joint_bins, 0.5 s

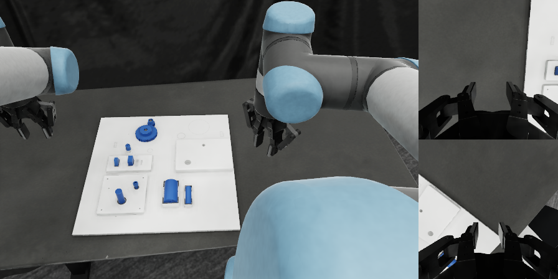R joints -193 -110 133 -113 -90 43, 340 -191 178, 0 0 -100, -83 -56 0, 30. L joints -187 -84 117 -124 -90 -1, 489 325 139, 1 0 -100, -10 -99 0, 44. Camera -130 2 726, 67 -10 -74, -15 -99 0

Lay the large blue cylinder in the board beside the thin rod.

128 128 128 128 128 128 91 128 128 128 128 128 128 133
